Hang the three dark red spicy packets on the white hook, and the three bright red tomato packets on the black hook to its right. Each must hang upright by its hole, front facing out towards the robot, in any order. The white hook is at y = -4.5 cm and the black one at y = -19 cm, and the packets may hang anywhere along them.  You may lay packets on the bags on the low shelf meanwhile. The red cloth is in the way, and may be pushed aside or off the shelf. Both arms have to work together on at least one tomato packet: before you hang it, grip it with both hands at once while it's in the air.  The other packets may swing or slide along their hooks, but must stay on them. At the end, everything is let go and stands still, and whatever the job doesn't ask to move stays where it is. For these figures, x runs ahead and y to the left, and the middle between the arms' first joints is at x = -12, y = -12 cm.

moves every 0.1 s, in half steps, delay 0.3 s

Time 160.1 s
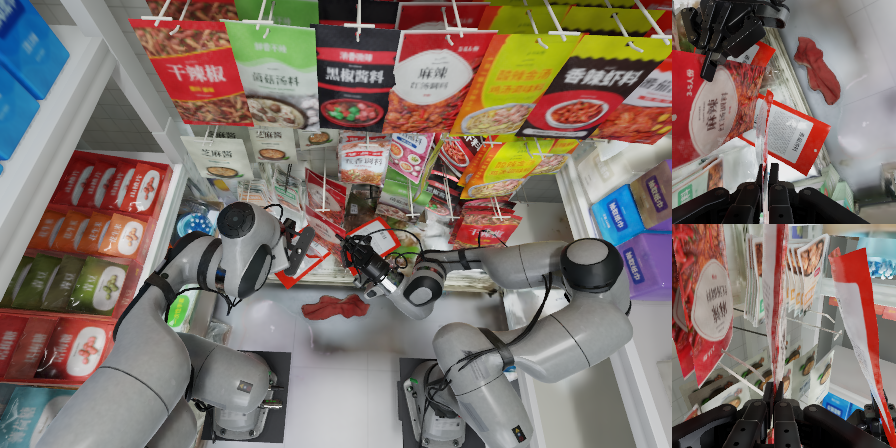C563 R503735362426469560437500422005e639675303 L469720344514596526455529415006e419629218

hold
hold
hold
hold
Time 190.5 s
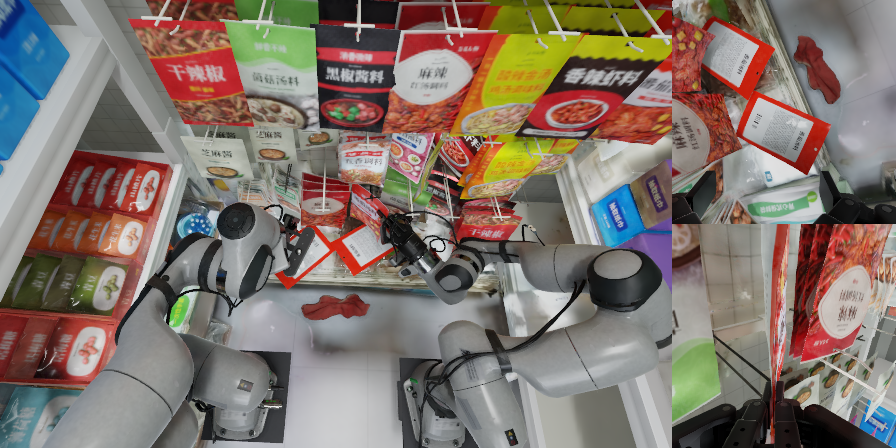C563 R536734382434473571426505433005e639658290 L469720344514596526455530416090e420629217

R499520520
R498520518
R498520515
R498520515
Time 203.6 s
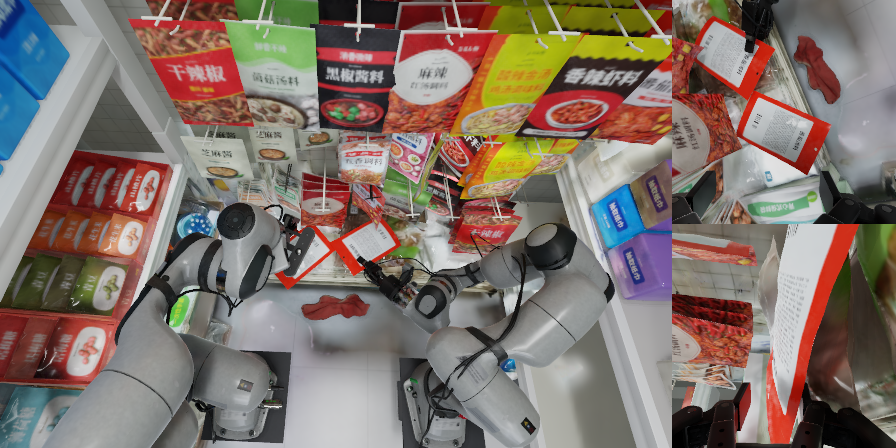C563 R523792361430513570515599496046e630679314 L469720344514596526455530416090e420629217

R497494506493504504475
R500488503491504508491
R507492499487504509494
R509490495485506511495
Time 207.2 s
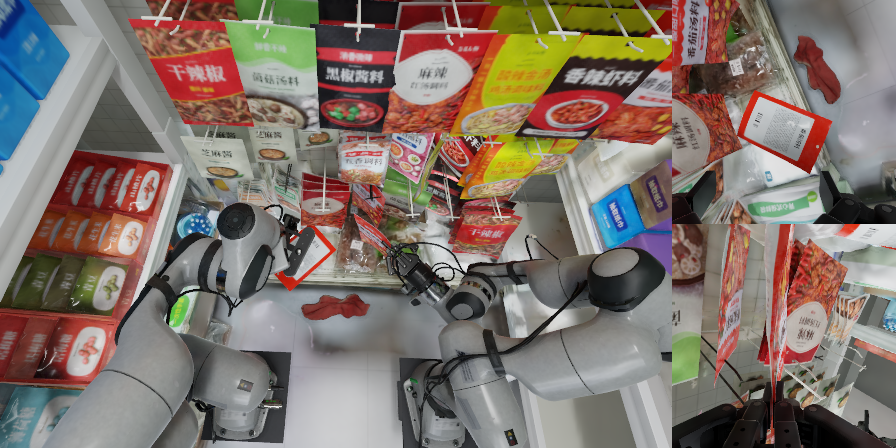C563 R539743360431484570428520434005e634647286 L469720344514596526455530416090e420629217

R505466517495500530496
R508466517493500528496
R506468516496500525496
R507470510498502518496
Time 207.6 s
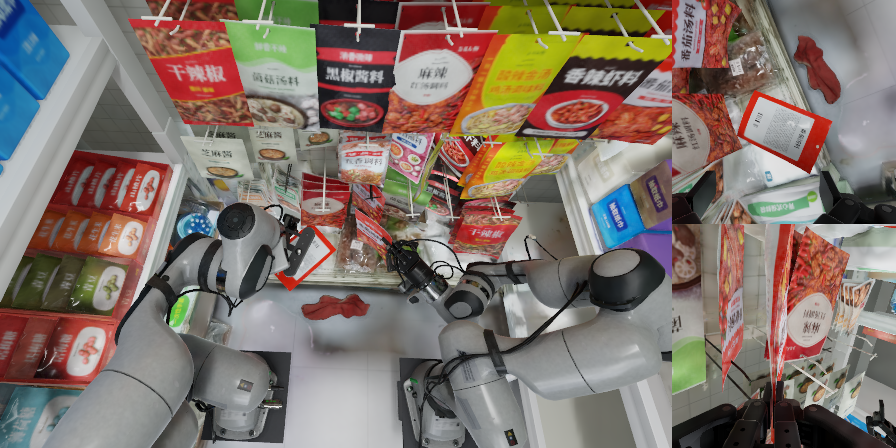C563 R539742362432481571427510433005e636650286 L469720344514596526455530416090e420629217

R505472506499502514496
R504474502501502513496
R504474502502500511496
R504474502502500511496
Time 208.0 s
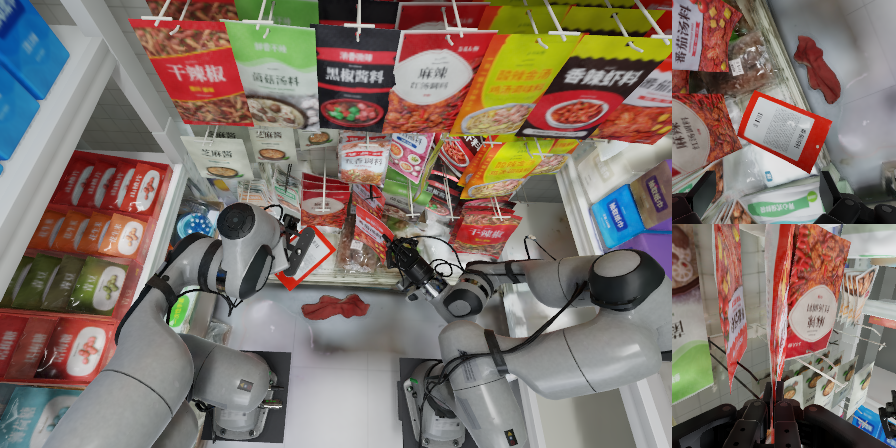C563 R539741364434478572426503433005e637652286 L469720344514596526455530416090e420629217

R503478500503500509496
R503484497
R500492494
R499496493
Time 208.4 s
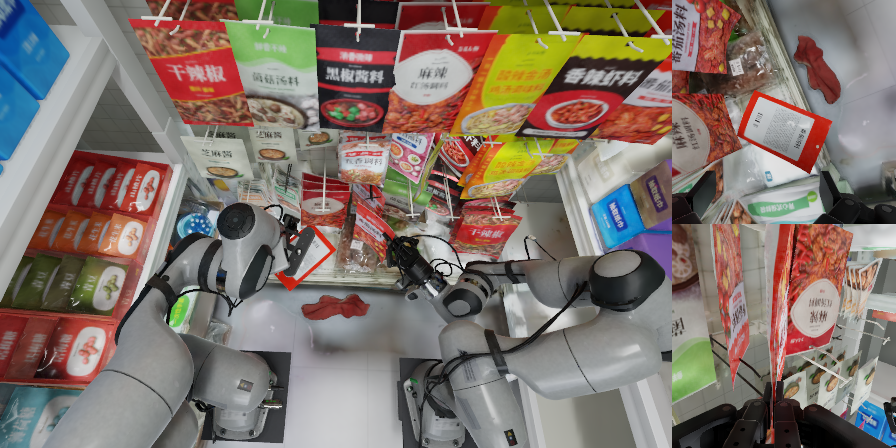C563 R540739365435476572426501433005e638652286 L469720344514596526455530416090e420629217

R496498493
R495498491
R496498493
R497500494
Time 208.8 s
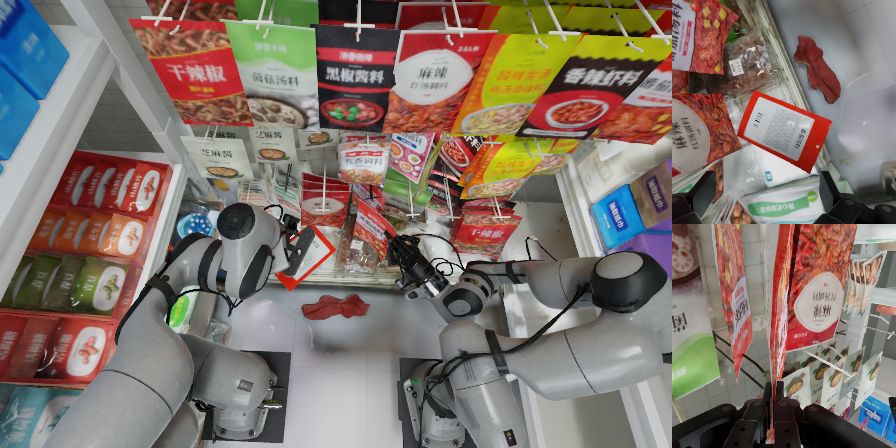C563 R541738365436475572425500434005e638652286 L469720344514596526455530416090e420629217

hold
hold
hold
hold
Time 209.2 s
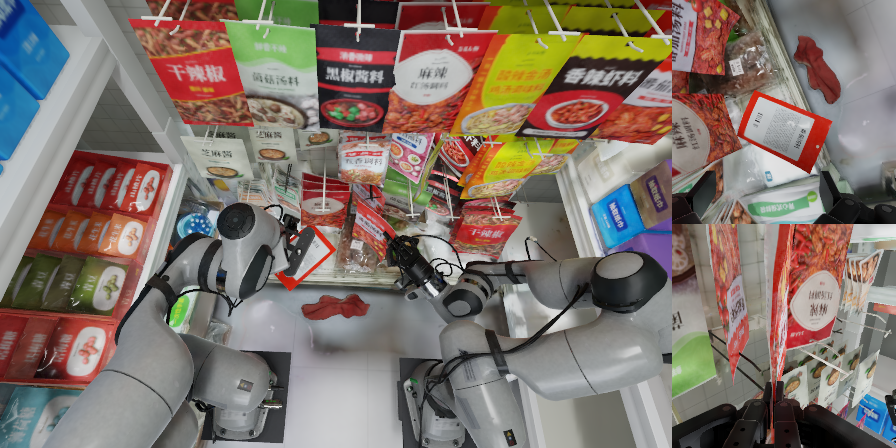C563 R540737364435474572426500433005e638652286 L469720344514596526455530416090e420629217

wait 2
R494496517
R486492535501502499496
R481488547504502499496
R479490557
R478494559
R478504547
R477508543
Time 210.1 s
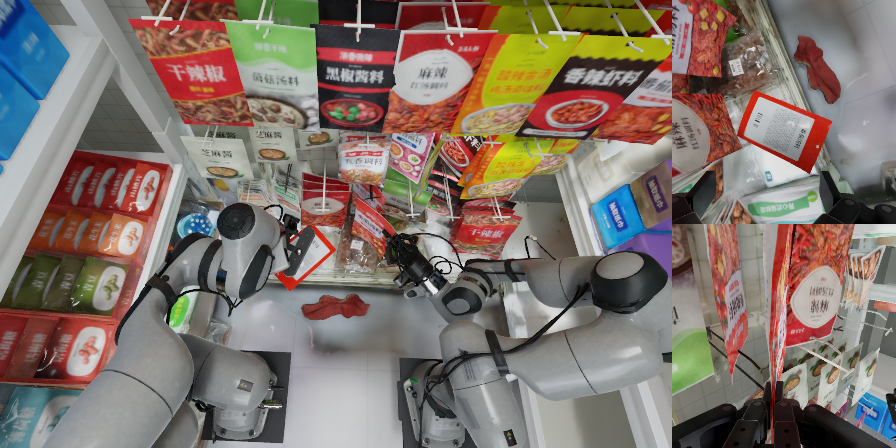C563 R539735366435473571426501433005e638652286 L469720344514596526455530416090e420629217

R479510539499502496496
R480510540
R480510540
R479510539
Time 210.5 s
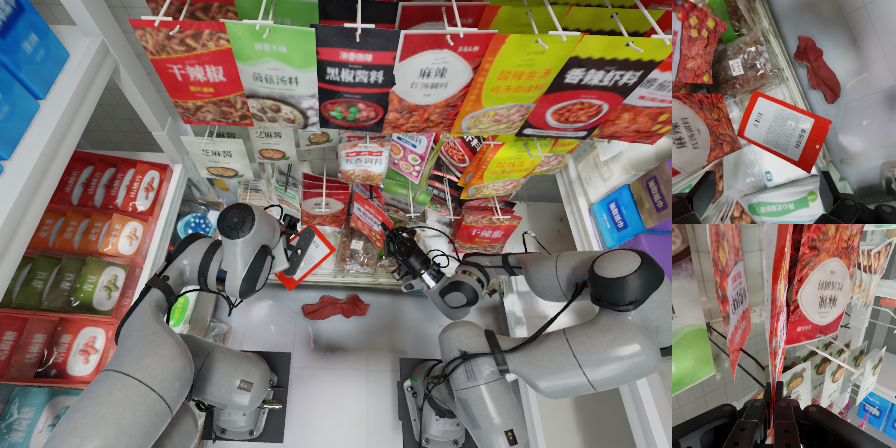C563 R538733370436471571426501433005e637653288 L469720344514596526455530416090e420629217

R479510539
R479510533
R481512529
R483512526
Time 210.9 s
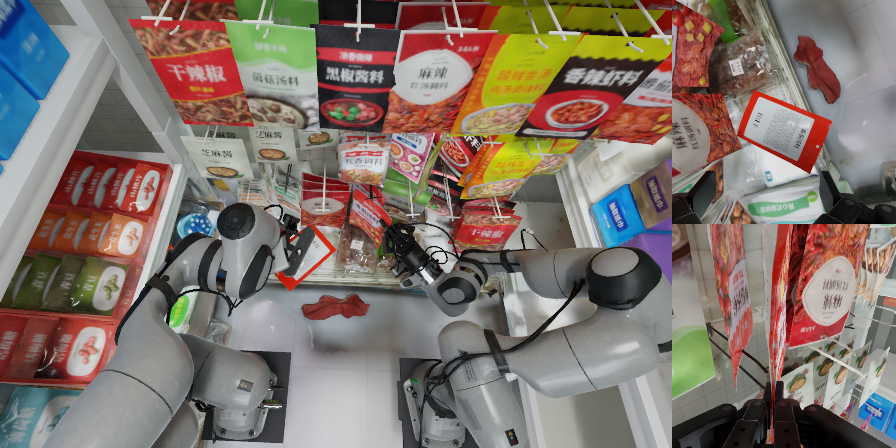C563 R537733373436470571426501433005e637654289 L469720344514596526455530416090e420629217

R485514522
R485514522
R485514522
R487510518
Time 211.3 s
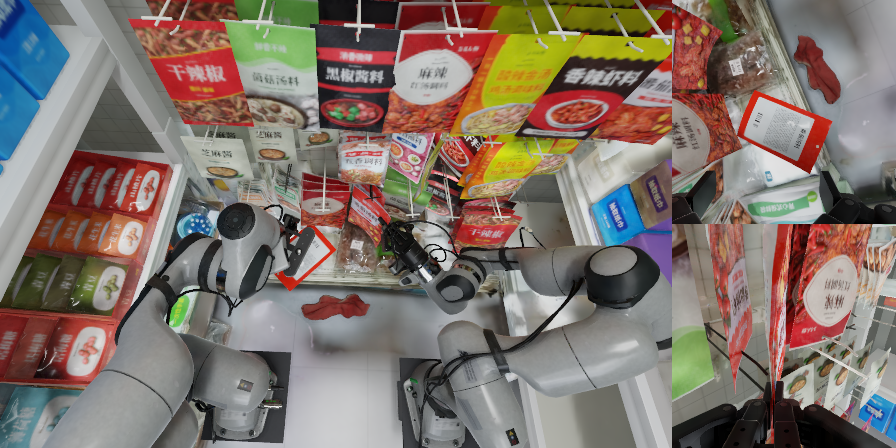C563 R536732374436470571426502433005e637654290 L469720344514596526455530416090e420629217

R490506512
R495504507
hold
R504500499
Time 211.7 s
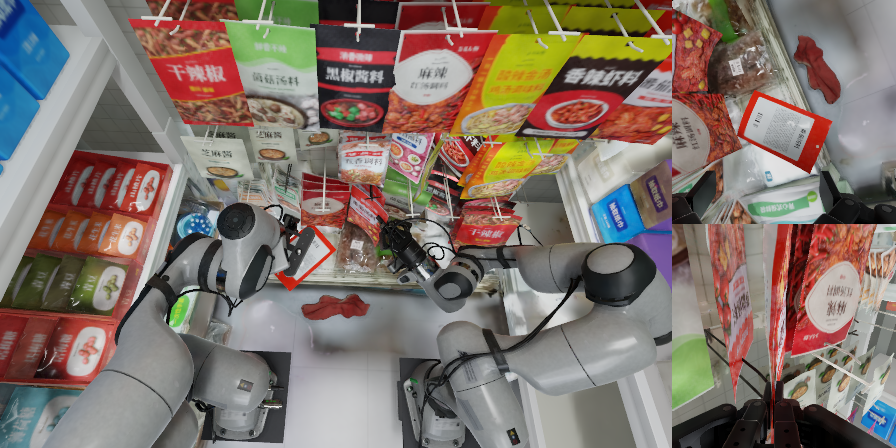C563 R535734377436472571425502434005e636654292 L469720344514596526455530416090e420629217

R506500497
R506500497
R506500497
R506500497
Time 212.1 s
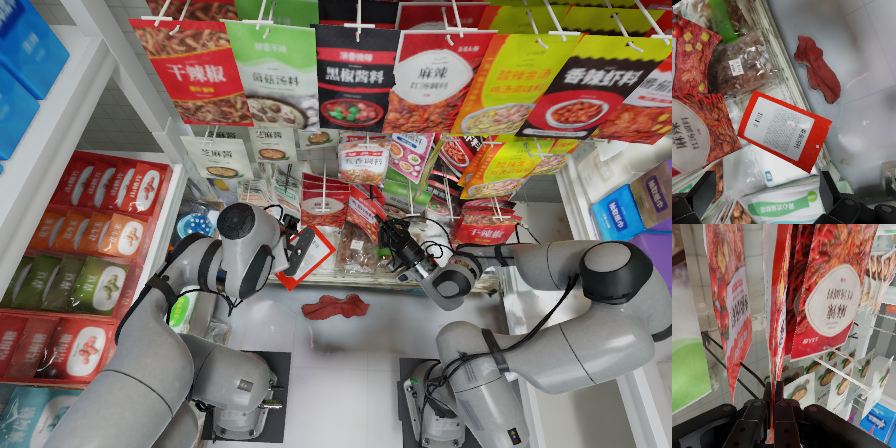C563 R534734377435473571425502433005e636654293 L469720344514596526455530416090e420629217

R506500497
R506500497
R504500496
R503500497
R502500496
R499500496
R499500496
R499500496
hold
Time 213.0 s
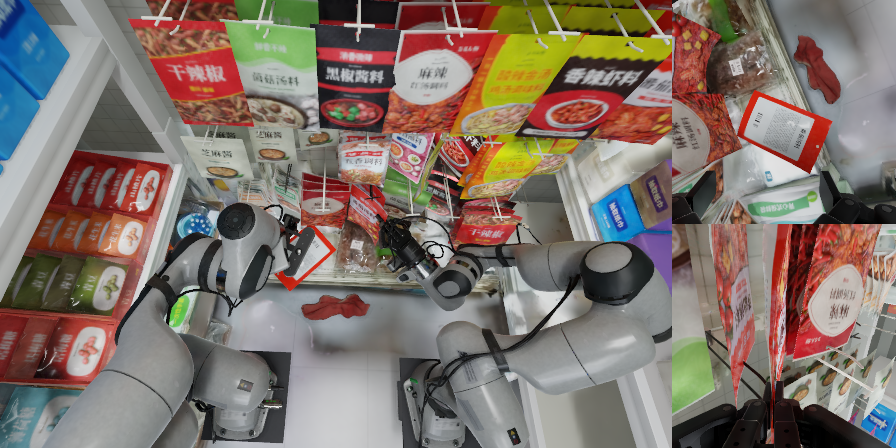C563 R535734378436473572425502434005e636654292 L469720344514596526455530416090e420629217

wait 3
R500498500
R499498501
R501502507
R505504514
R509508522
R512512527
R512514530
R509514530
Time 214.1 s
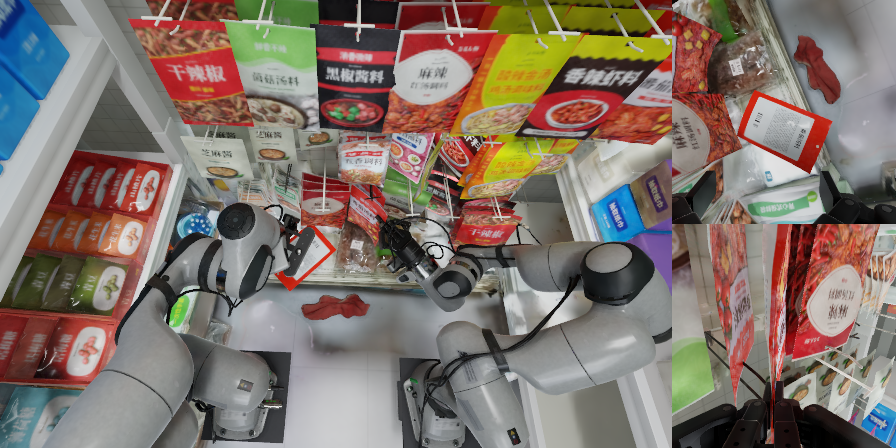C563 R535734377436473572425502434005e636655292 L469720344514596526455530416090e420629217

R510516532
R509516530
R507514529
R504514531
